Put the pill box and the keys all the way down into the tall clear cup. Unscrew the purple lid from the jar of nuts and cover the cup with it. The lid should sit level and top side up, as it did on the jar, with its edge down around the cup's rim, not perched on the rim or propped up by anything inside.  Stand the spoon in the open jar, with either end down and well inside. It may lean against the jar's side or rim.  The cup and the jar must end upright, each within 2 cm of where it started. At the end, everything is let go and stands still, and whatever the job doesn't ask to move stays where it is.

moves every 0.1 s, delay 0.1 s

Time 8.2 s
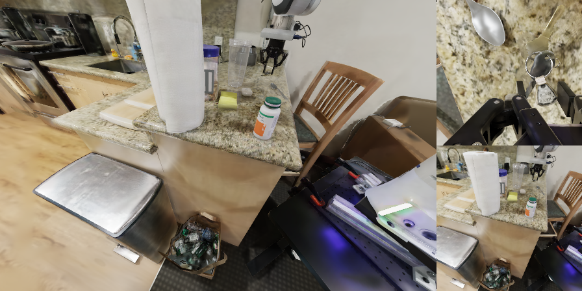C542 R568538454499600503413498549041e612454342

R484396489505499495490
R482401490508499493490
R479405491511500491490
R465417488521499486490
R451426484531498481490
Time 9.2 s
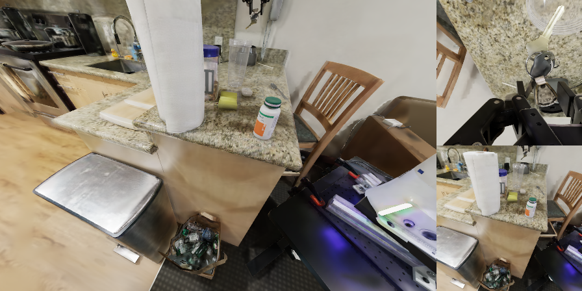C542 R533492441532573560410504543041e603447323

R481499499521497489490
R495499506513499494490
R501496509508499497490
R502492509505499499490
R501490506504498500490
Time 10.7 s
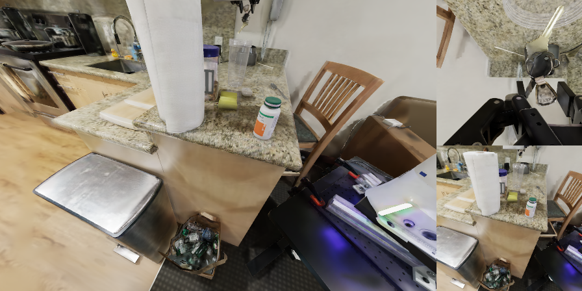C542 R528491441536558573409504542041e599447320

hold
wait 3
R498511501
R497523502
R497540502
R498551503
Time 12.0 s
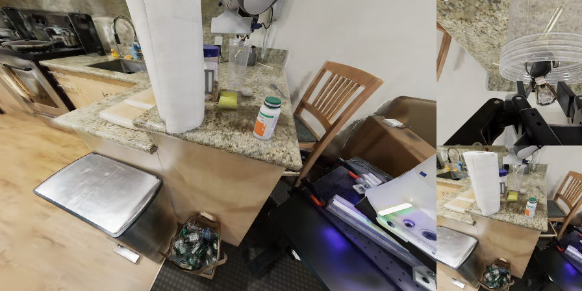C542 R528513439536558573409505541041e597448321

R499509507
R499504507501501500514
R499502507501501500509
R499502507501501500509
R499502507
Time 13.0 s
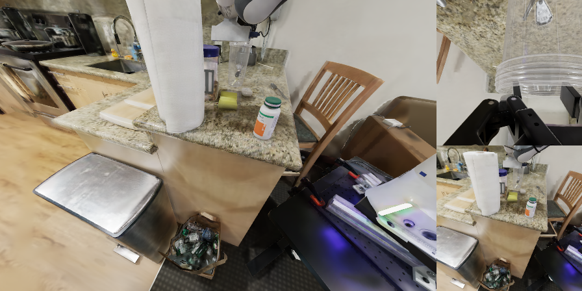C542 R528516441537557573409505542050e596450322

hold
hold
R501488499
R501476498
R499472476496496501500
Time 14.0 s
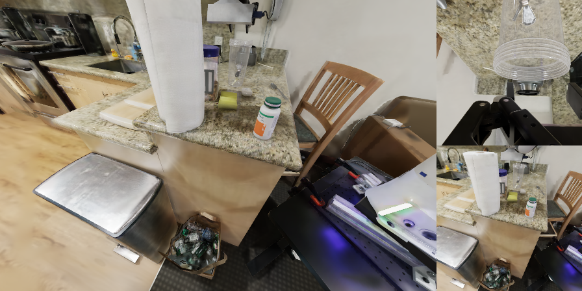C542 R521506425525564572405503530066e604444315

R532549430487484503500
R540569450489486502500
R541582464490488502500
R539586471492489503500
R533576476494491503500
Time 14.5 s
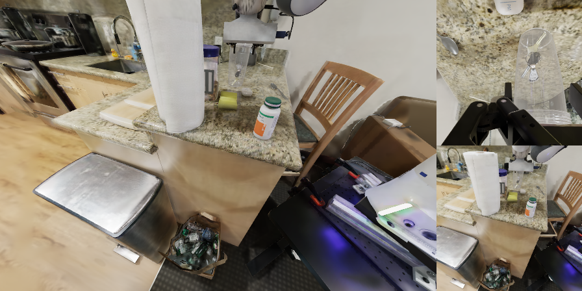C542 R527528409511573567401503513066e615437309

R528564477495492503500
R522546480496494503500
R517534483497495503500
R513520487498497502500
R510510490
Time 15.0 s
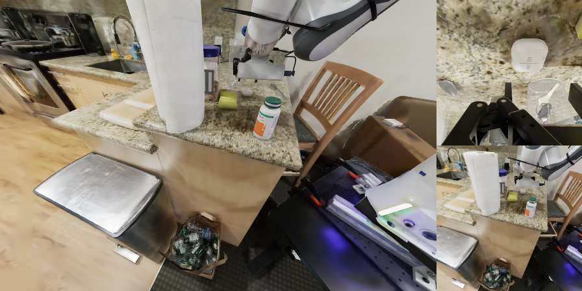C542 R533547404504576565400501505066e616437310

R508505492
R507502493
R507502494
R507502494
R507501494
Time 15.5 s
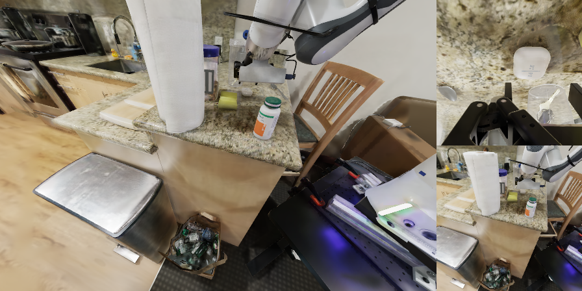C542 R534548403503577564400501504066e617437310

R506499495
R505497496
R503497498
R501497499
hold
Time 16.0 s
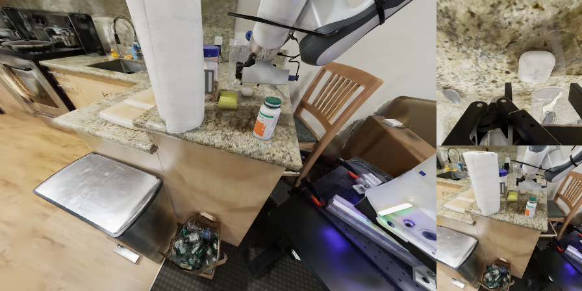C542 R536548402503577564400500504066e618437309

hold
R499502501
R499502501
R499502501
R499502501
R499502501
R499502501
R499502501
R499502501
R499501501
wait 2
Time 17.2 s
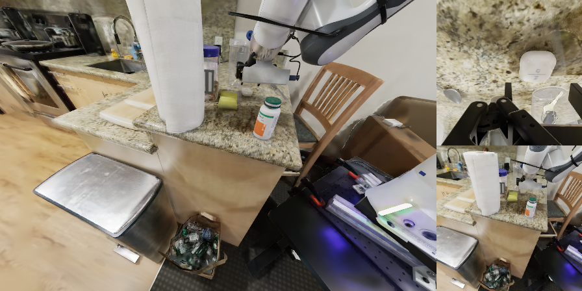C542 R536548402503577564400500504066e618437309

R498500501
R498499501
R498510504
R498521507
R498527510
R498530511
R498525510
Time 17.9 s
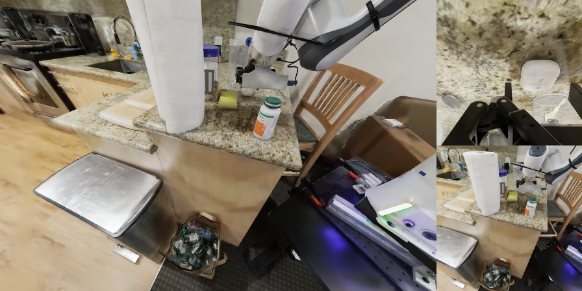C542 R536554403503577564400501503066e615438311

R497520509
R496511506
R496505505
R496500504500501501460
R497498503500501501460
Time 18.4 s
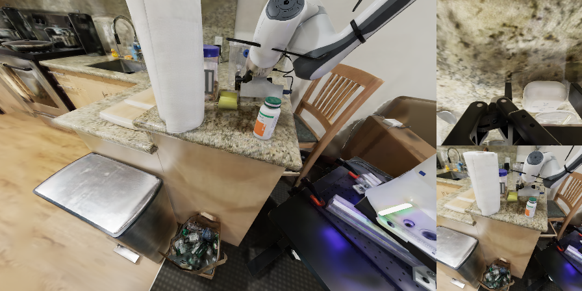C542 R536560405503577564400501504062e612440314

R498499503500501501460
R499500502500501501460
R500501501500501501460
R499501501500500501460
R499501500500500500460
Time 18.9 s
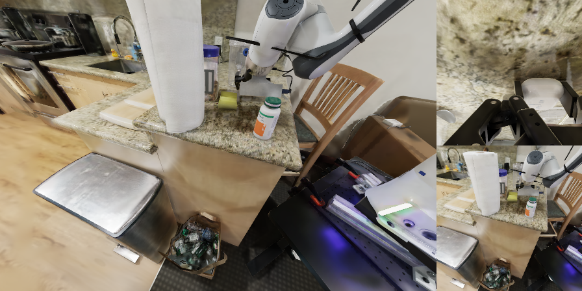C542 R536559405503577564400500504046e612439314

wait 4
R499488499
R499476499500500501490
R498452499496506506490
R499430497493512512490
R501409495489520518490
R504398493487525521490
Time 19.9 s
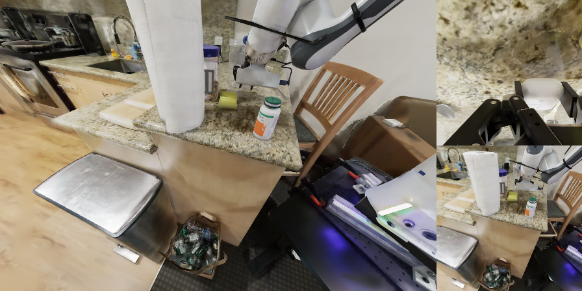C542 R532543407499581558403486519046e617437311

R505397492483531523490
R503401492480535525490
R500414498477539525490
R497425504475541525490
R493443517473544523490
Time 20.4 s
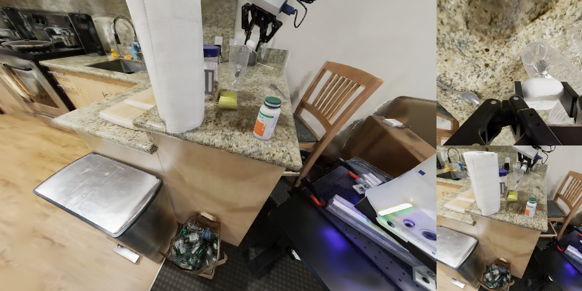C542 R532511408493591542428467561046e624435307

R489456528472546521490
R482475544471547518490
R476488556470548516490
R472498559472543512490
R470502558474538509490
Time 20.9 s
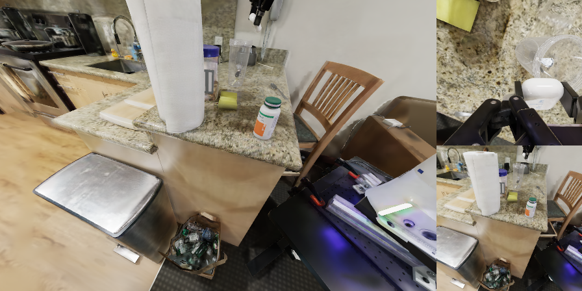C542 R531500424486598516485482597046e615441319

R472506542481527506490
R475507528487517504490
R479499510492508503490
R484493497494503502490
R489487490496501502490
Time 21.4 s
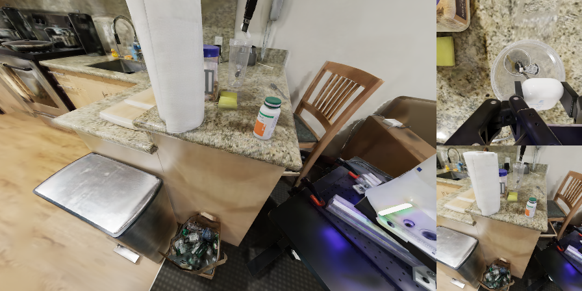C542 R526507438484599505511497599046e603453336

R492485488497500502490
R494486487497500502490
R495488487496499501490
R497491489497499501490
R498494493
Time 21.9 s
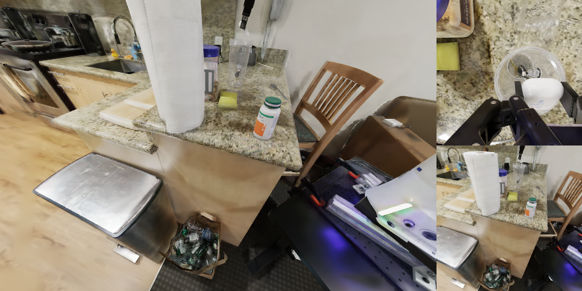C542 R524503436482598502511500599046e602454337

R498499496
R499501498
R500502499
R501502500
R501502501
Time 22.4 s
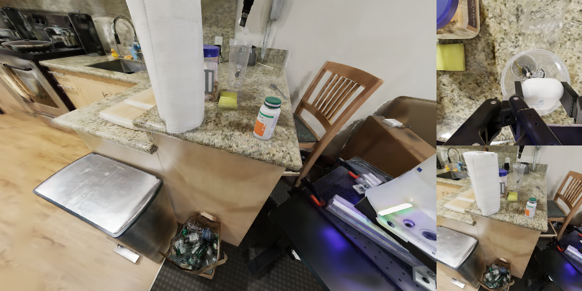C542 R524503435483598502511500599046e602454336

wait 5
R501509500
R501519501
R501532501
R500542502
R499543500
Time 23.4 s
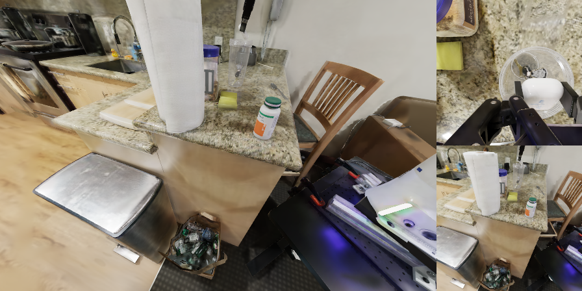C542 R524512436484599501511501599046e601454336

R499539499
R499530498
R499522498
R499512498
R499504498
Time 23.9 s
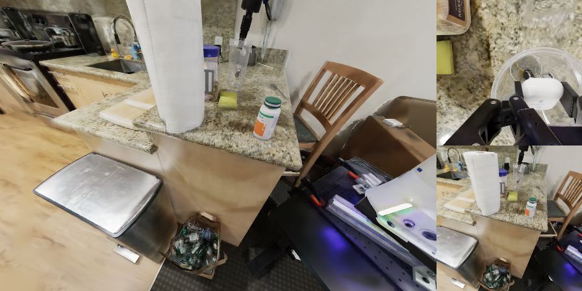C542 R525523436484599501511501599046e601454336

R499500498502499502514
R499498498502499502508
R499498497502499501508
R499498497
R500498496
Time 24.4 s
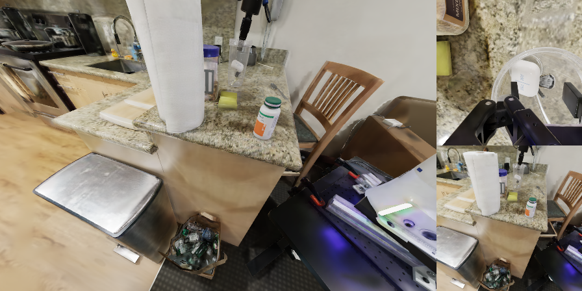C542 R524523436483599502511500599053e601454336

R501499497
R502499498
R502500499
hold
hold
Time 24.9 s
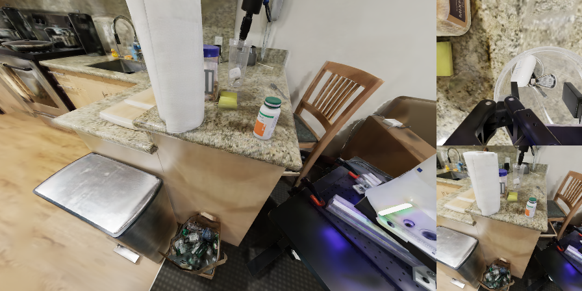C542 R524522435482598502511500599053e602453334

hold
R500487501
R500474501
R494458490501493499500
R489447478501486498500
R476457455503471496535
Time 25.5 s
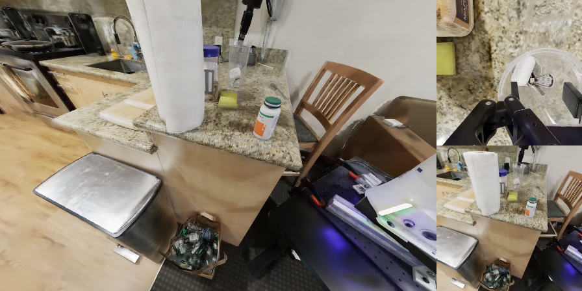C542 R523514434482598503505498600053e602451332

R465473437505459495535
R459488427507451493532
R460498423507447493523
R468501431506444493513
R476500442506444493500
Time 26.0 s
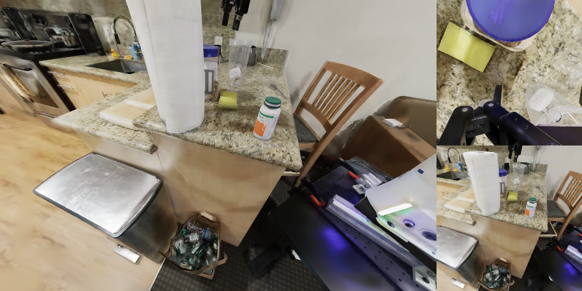C542 R506507408486599502448491585089e602448325

R486499457506443493500
R492497467505443493500
R497497477504443493500
R500496485504443493500
R500494490503443494500
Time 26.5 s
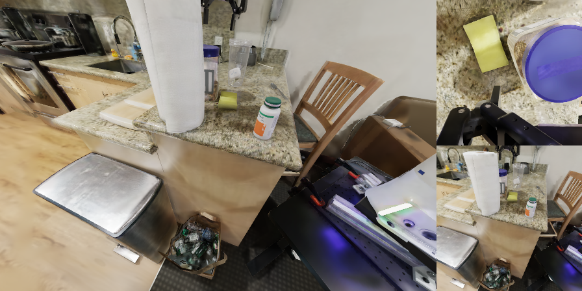C542 R499507393491600501404491526089e601446321

R500493493503443494500
R499492494502443494500
R499492496502443494500
R498492498501449494500
R497494500500454495500
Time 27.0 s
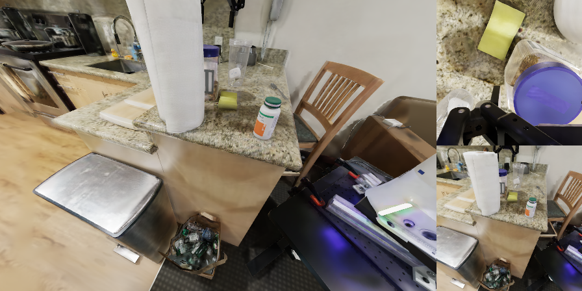C542 R498506387496600501411497454089e600446320

R497495504500464495500
R497497506499473496500
R498499509499484497500
R498499511499492498500
R499499512499497498500
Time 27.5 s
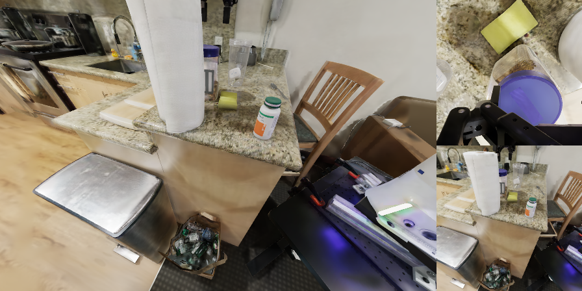C542 R497505385498600500432499427089e599447320

R500499511
R500499511
R500499510
R498497510
R495494509
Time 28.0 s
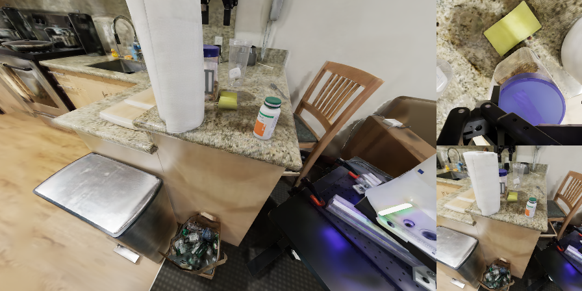C542 R498507386501600499433500426089e598448322

R495491506
R496490502
R498492500
R499495499
hold
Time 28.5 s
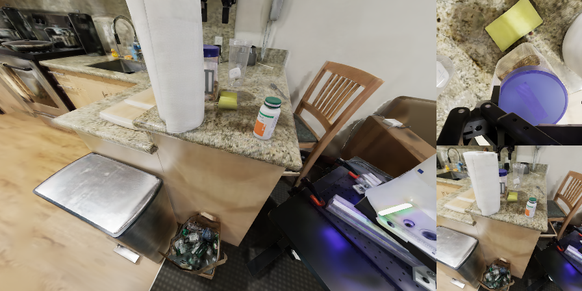C542 R497504388500600499433500426089e597450323

R501501499
R501502499
R501502499
R501502499
R501502499
R501502499
R501502499
R501501499
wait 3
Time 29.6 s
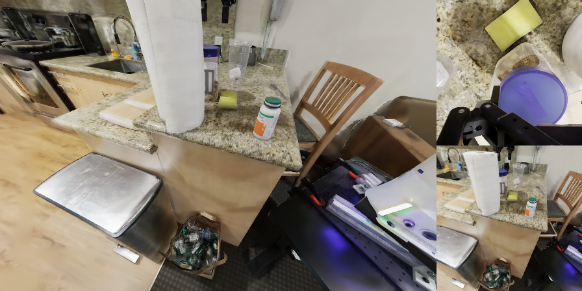C542 R497505388500600499433500426089e597449323

hold
R506511499500493500500
R511522500500487500500
R513534500501484501500
R514541502501485501500
R512542502501489501500
R510540501501493502500
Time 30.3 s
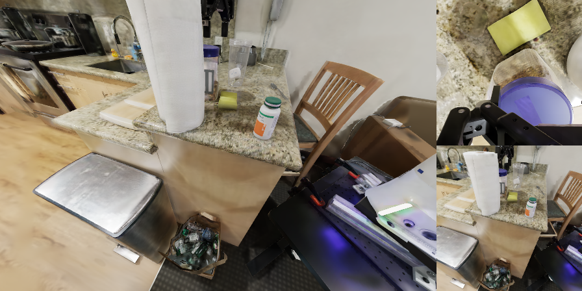C542 R499518388502600499445500417089e599448323

R503529503501496502500
R498519505501498502500
R497507505
R496501506
R496500506
